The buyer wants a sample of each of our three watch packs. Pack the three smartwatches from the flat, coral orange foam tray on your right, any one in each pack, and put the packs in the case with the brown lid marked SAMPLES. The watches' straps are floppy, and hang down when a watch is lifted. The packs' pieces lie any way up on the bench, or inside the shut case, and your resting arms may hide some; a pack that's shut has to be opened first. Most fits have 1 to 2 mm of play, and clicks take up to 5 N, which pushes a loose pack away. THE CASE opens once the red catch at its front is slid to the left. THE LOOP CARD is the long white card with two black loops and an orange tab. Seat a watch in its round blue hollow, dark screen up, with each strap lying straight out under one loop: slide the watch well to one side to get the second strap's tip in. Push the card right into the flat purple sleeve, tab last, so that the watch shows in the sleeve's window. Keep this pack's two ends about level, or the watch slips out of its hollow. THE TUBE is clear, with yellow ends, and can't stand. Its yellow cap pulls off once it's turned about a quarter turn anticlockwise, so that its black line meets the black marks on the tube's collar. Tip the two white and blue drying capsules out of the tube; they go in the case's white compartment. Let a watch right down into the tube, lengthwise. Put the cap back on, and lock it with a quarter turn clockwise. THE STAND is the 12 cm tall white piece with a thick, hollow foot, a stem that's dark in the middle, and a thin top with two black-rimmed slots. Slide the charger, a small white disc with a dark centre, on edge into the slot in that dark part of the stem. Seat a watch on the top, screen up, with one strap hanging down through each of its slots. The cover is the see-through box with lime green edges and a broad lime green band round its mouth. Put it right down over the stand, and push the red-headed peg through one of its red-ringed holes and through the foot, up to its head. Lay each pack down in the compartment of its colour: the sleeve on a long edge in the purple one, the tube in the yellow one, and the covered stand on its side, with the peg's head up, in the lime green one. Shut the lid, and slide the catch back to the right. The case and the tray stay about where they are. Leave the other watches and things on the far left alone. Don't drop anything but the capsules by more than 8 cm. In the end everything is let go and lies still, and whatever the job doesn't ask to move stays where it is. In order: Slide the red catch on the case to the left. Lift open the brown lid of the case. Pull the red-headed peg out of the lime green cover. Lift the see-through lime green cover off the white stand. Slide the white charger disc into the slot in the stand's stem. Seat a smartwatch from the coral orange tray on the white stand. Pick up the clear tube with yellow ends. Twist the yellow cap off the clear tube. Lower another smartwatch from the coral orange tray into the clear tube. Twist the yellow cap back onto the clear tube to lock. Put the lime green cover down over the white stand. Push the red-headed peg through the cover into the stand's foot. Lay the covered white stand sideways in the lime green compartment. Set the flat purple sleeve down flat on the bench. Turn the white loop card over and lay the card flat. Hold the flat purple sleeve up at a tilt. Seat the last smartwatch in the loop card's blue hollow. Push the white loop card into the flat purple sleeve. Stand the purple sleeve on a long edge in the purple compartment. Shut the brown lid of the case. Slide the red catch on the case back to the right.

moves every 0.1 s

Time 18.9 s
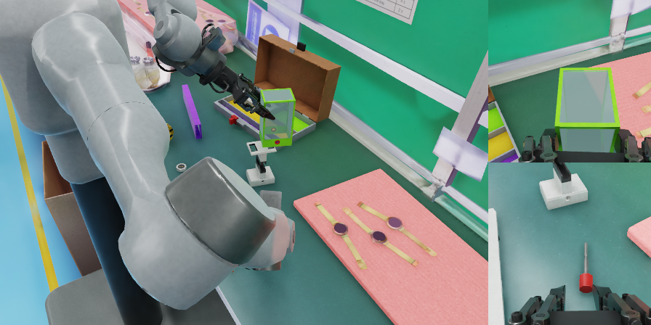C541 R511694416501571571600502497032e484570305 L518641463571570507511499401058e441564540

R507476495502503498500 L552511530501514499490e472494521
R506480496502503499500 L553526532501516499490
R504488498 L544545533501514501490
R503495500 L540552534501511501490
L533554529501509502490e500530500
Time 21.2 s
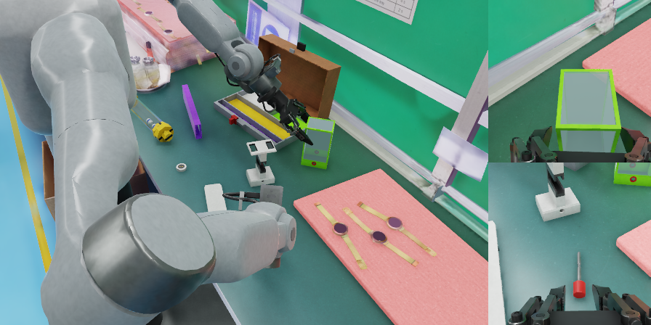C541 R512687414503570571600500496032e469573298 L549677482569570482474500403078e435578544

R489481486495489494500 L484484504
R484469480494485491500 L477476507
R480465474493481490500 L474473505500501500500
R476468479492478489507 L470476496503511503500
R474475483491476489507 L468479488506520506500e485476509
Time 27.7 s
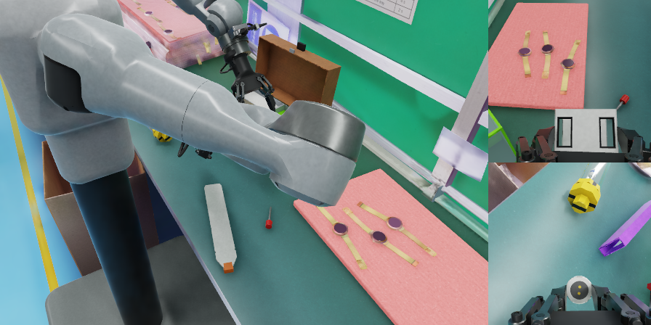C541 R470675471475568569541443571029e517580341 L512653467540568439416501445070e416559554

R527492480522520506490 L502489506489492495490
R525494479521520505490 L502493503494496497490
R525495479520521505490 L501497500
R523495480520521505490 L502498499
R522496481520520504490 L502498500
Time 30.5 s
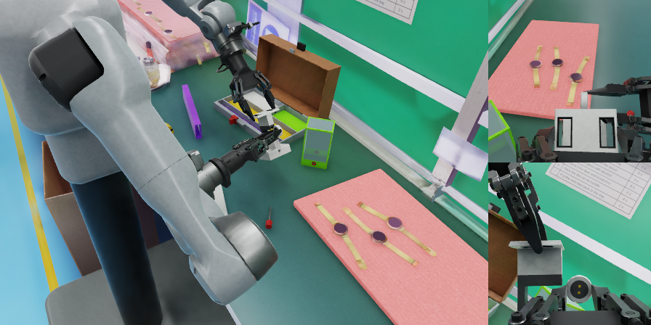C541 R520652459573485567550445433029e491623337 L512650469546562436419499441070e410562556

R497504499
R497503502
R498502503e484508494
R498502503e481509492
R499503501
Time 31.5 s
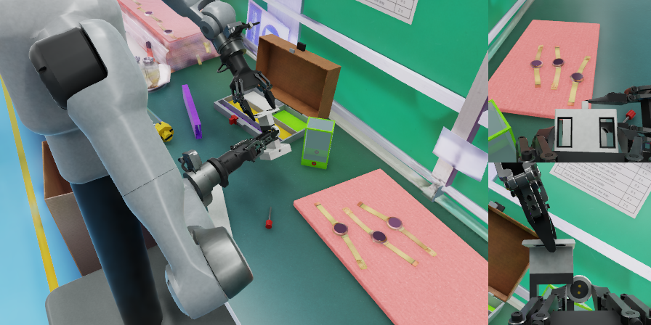C541 R519654462573485567550445433029e482629334 L512651469546562437419500441070e410562556

R497504502
R497503503
R497503503e488506498
R497503503e486507497
R497503503
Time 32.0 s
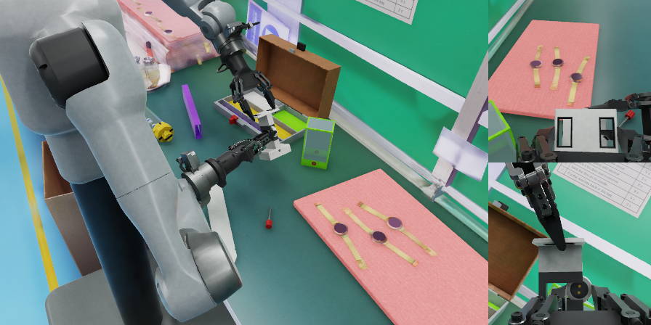C541 R517655463573485567550445433029e478631334 L512650469546562437419500441070e410562556

R497503503
R497503504
R498503504
R497503504e489506499
R497503503e487506499
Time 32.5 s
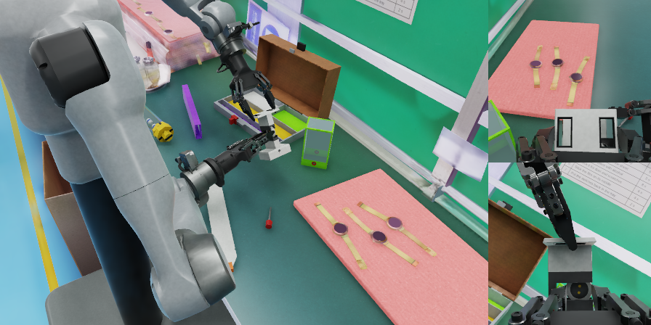C541 R516657465573485567550445433029e476633335 L512650469546562436419500441070e410562556

R498502501500500501514
R500501500500500500506
hold
hold
hold
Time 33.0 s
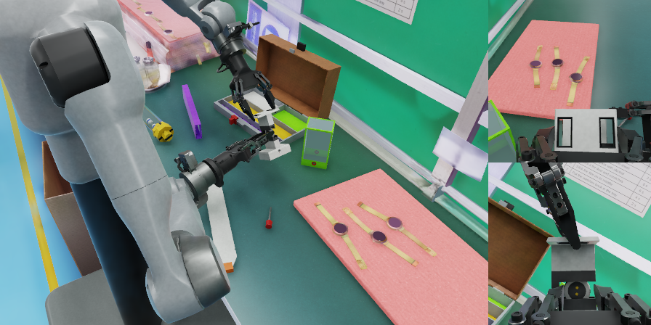C541 R516657465573485567550445433035e474634335 L512650469546562436419500441070e410562556

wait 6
R492501494
R484503487
R475506478498499502500
R472506471497498502500
R501497472487492506505e514453456
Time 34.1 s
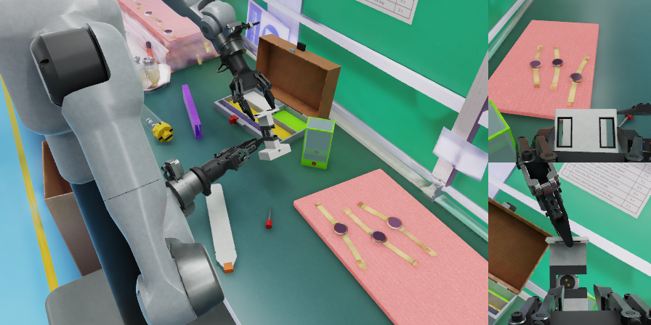C541 R508659457572490569553444437035e474627328 L512650469546562436419500441070e411562556

R531489476477486509505e537417446
R555478476474486507508 L501503496502507500490
R560482480473487507505 L502506492504514500490
R563488485474488507500 L506509491506519500490
R565490487474489506500 L507511492507522501490
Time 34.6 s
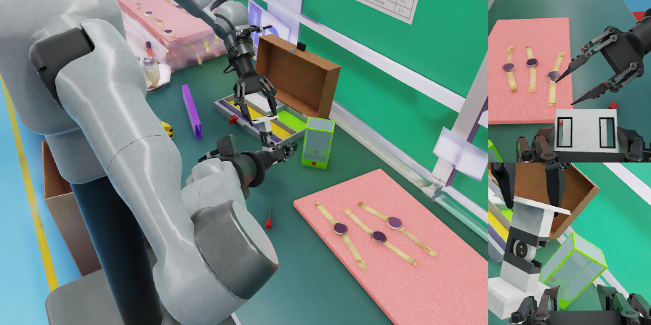C541 R530660450549538578576438482043e489590311 L511653464530566431408501461070e420561552

R567496487474490506505 L508511492508523501490
R569499488474490506505 L510511493508523500490e540506478
R570504487474490507508 L510512493508522500490e539509476
R569505489475491507506 L510511490506522500490
R566509488476490508500 L509511489507523500490
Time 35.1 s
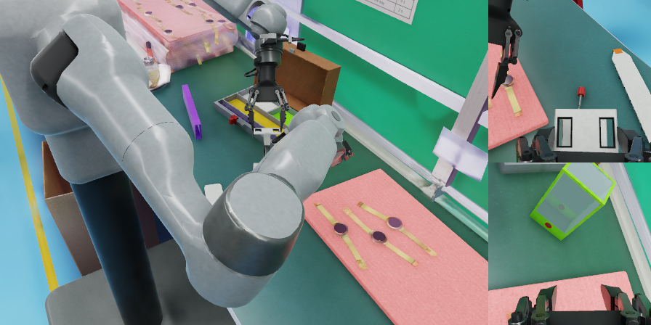C541 R558668442525579556584454527051e497587318 L513659458499575433400502504070e441562540

R564511488476490509500 L509512491508522500490
R560513482476489509500e547506558 L507515492512516499490
R555514480476488509500e546496563 L505518493516511497490e522501476
R553513468475488508500 L501516493518506496490e514498484
R548513465476487507500 L499513489517502496490
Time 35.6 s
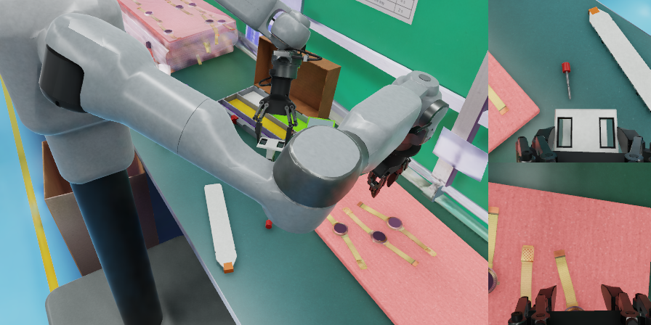C541 R584679426502599517579488560052e516590344 L515667454489589456403501525070e454562528

R537516470481490505500 L497512491512501497490
R526521477486493504500e518490546 L497511494508501497490
R512523489492496503500e511492529 L498511500506500498490e501511500
R506521495496499500500 L498509498504501499490e500516501
R501512501 L498505496501500500519
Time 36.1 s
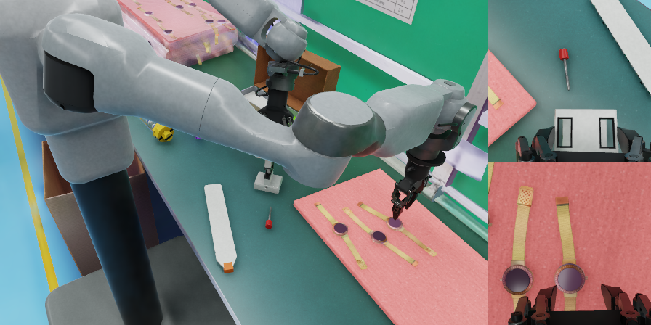C541 R593688418497600501573502568052e523587360 L514672452492594467403501526071e456563525

R498506499 L499502499500500500519
R499502499 L500500500500500500516
R499502499e502492502 L500501501500500500505e498510503
R499502499e503491502 Le497513504
R501499497
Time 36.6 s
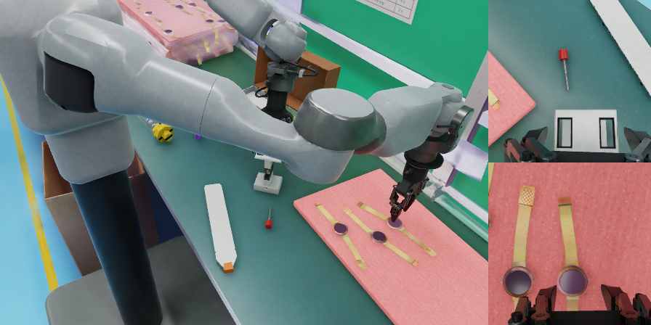C541 R592689418497600500573502568052e523586361 L514672452492594467403501526088e455566526

hold
hold
hold
Le498509502
Le498508502
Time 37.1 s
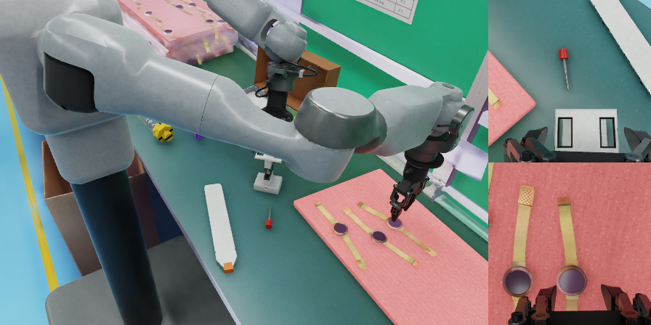C541 R592689418497600500573502568052e523586361 L514672452492594467403501526088e455567527

hold
hold
hold
R499500499500503500500
R498500498500507500500
R498500499500505501500
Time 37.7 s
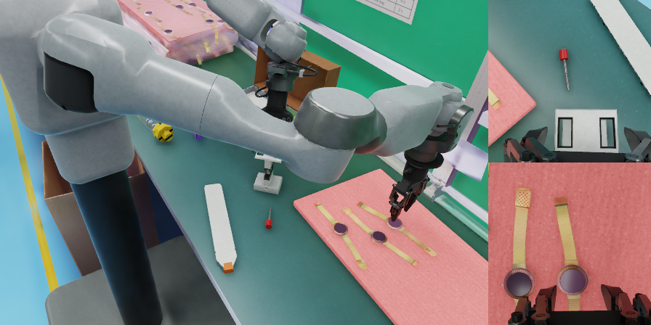C541 R592689417497600500577502564052e523585360 L514672452492594467403501526088e455568527

R498501500
hold
R499501501
R499501501
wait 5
R499502500
R499504500500499500500
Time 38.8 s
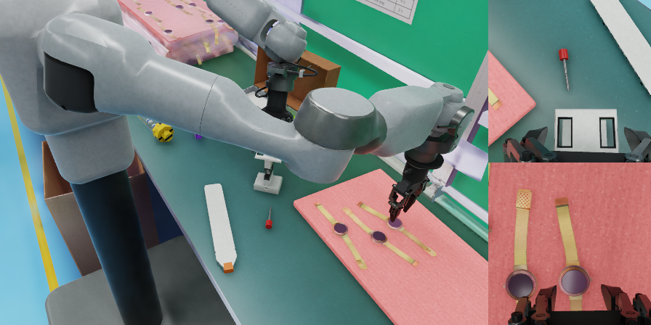C541 R592689417496600500577503564052e523586361 L514672452492594467403501526088e455568527

R499506500
R499506500
R499505499500499499500e501495499
R499505499e501493499
R500503497
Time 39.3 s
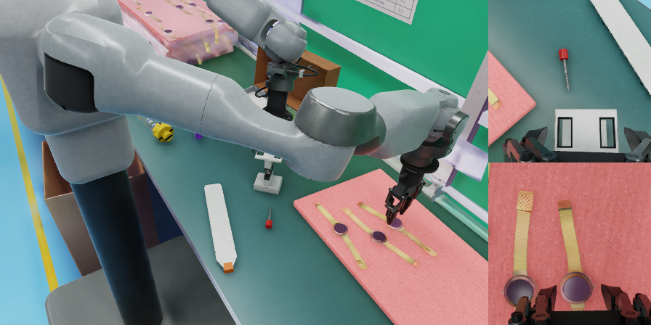C541 R591692418496600500576502565052e523585361 L514672452492594467403501526088e455568527

R501503497500499500500
R501504498
R501505498
R499506499500499500500
R499506500
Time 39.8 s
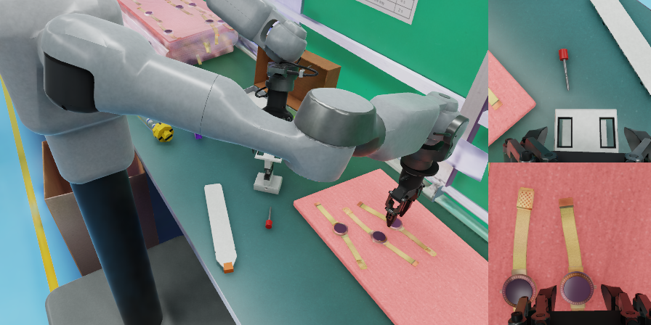C541 R591694418496600501575502566052e523585361 L514672452492594467403501526088e455568527

R499506499e502495502
R499505499e502493502
R502502498
R503502500
R500500500
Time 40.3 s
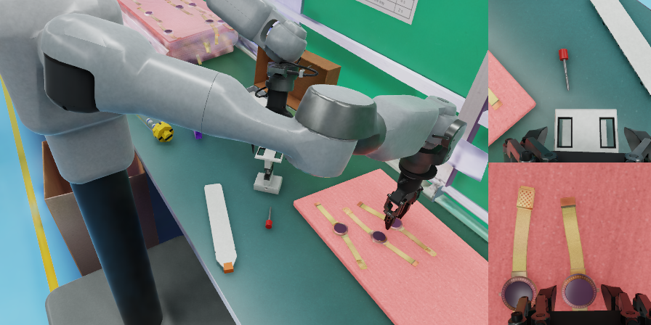C541 R590696417496600501575502566052e524584362 L514672452492594467403501526088e455568527

R500500500
R500499500
hold
hold
R501499498 L501489505
R502499498 L502477509
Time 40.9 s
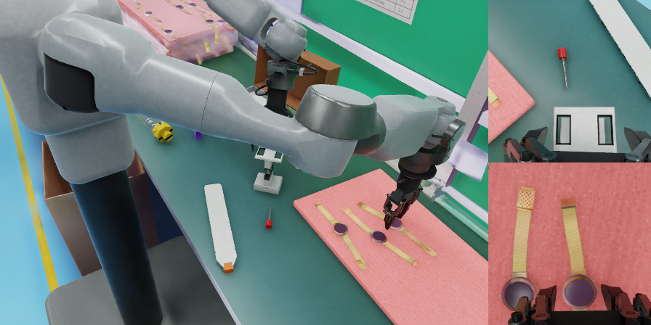C541 R590696417496600501575502566052e524584362 L514670454492594467403501526088e452568529

R502499498499499500476 L499476513492491498490
R502499498500500500476 L493483513485483497490e456517545
R501500500500500499483 L485496518482479498482e443531550
R501500500500500499491 L483500509480479497487
R500500499500500500491 L482505509480479498492
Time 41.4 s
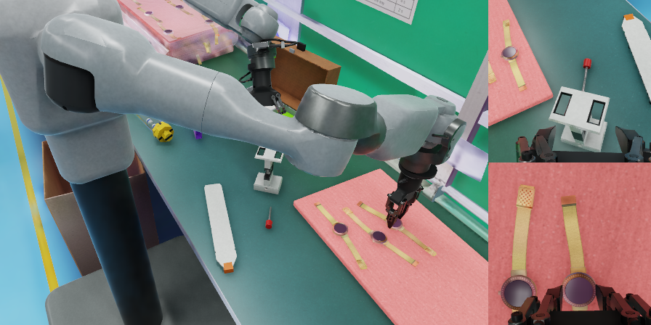C541 R591696417497600501574502567037e524584362 L512665462512582444401509492069e430576547

R500500499500500500491 L482508510480479498500
Re502494502 L481512509480479497492
Re502493502 L480515510480478498492
L481517508481480499495e444531507
L483516508483483498500e451527502
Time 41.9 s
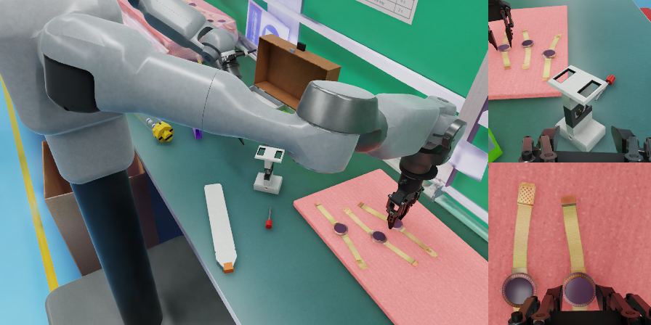C541 R591696417497600500575502567037e524583362 L504672469540559430412504453061e401590555

L487512506487487498500
L490510505491490500500
L496503500495495500500
L498500498
L501497497
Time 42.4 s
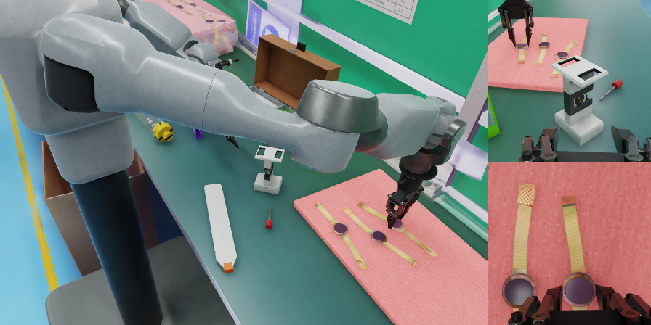C541 R591696417497600500575502567037e524582362 L501675472549551429418499443061e392595555

L501497498
L501497498
L501497498
L501498498
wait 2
R500487500
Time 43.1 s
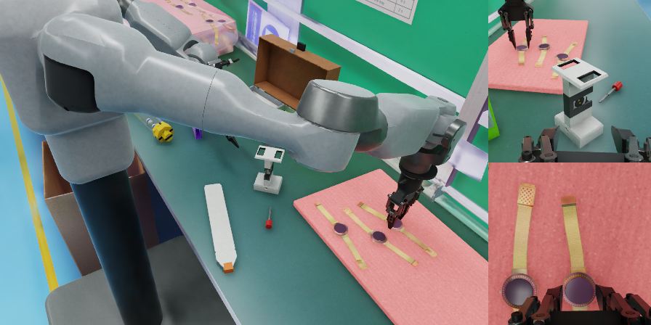C541 R590695417496600500574502567037e524582361 L501675471549551429418499443061e392595555

R500473500
R503458499
R504450498
R501447501
R497447503501499499490e498468487
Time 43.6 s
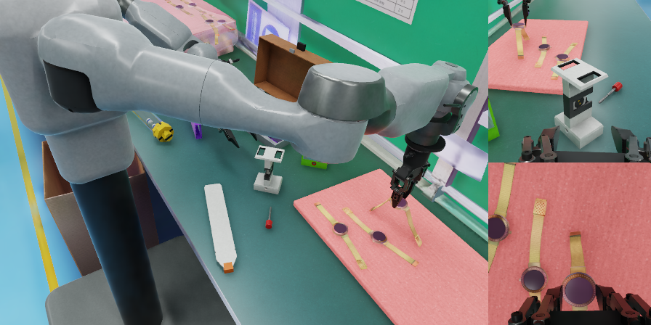C541 R589676418496600500574503567037e524573356 L501675471549551429418499443061e392595555

R484454510501495498490e496468484
R473460513500493497490
R462468518501491498490
R460472520501491499490
R459473520501491499490e494478489
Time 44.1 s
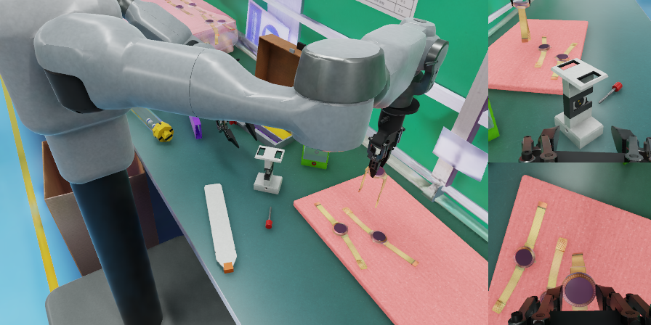C541 R572659427498600501565501576037e522563350 L501675471549551429418499443061e392595555

R460471522502491499490e495475492
R460471520501490499490
R460473521501490499490
R458475522502490499490
R457476524502490500490e497475504
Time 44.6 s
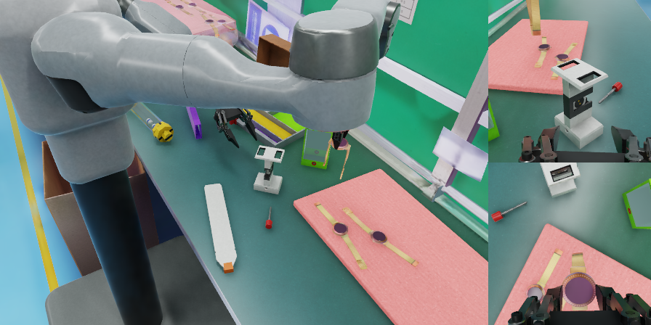C541 R550647438497600503551498586037e521554349 L501675471549551429418499443061e392595555

R455479524501490500490e498471510
R457481523499490499490
R455488524499489499490
R453493525499488500490
R455500524498489500490e502478529
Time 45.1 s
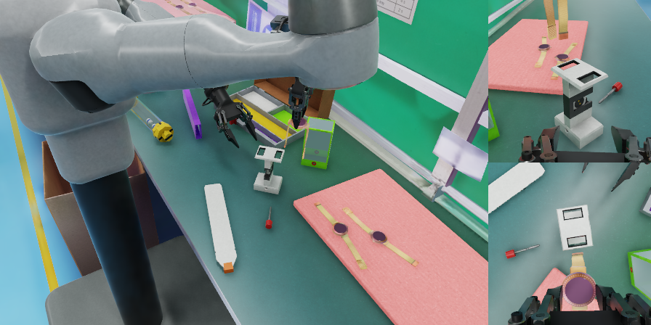C541 R526642450496600502536500593037e521545356 L501675471549551429418499443061e392595555

R459504523498490499490e502475534
R470505515497492499490
R477504512498493500490
R490502507499497499490
R496501503e499493507
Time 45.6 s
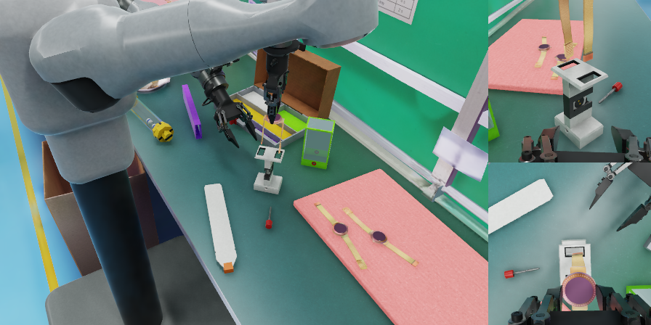C541 R514644456497600499526502597037e522539367 L501675471549551429418499443061e392595555

Re498493502
R502499500
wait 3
R501503502
R501508504
R500511503
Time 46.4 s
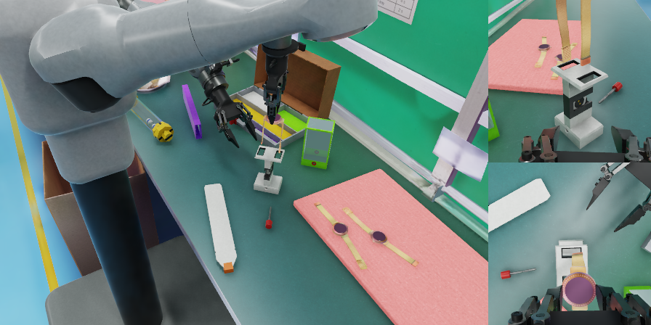C541 R514645457497600499526502597037e522538368 L501675471549551429418499443061e392595555

R500512499e499495507
R499510496e498492504
R500507494
R499507496
R499508497
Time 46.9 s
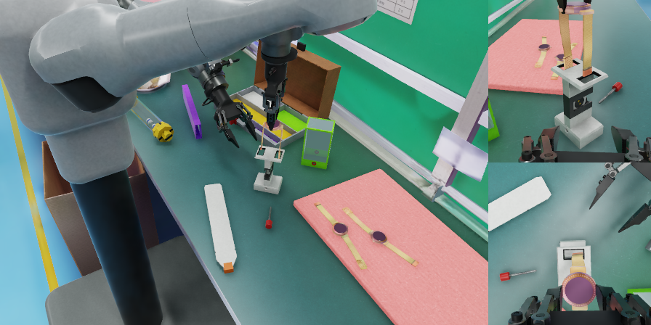C541 R514649456498600499525502597037e521537369 L501675471549551429418499443061e392595555

R499511497
R499513497
R499519498e502503506
R498523498e503505508
R497526497499499501490
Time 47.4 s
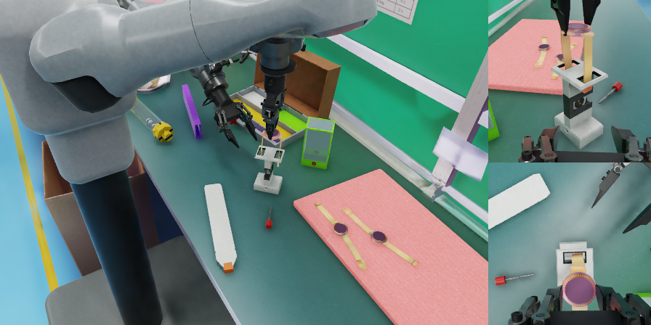C541 R514657456497600499525501597037e522539371 L501675471549551429418499443061e392595555

R498527498
R499527498
R499526498
R499522498
R499518498
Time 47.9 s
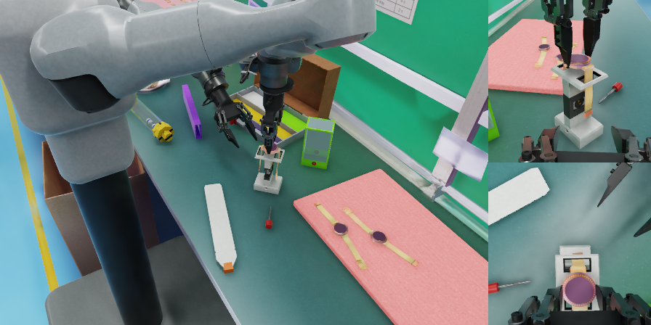C541 R513668456497600499525502597037e524544374 L501675471549551429418499443061e392595555

R500510499499500500515
R500505499499500500515
R501502500500500500512
R500502499
hold
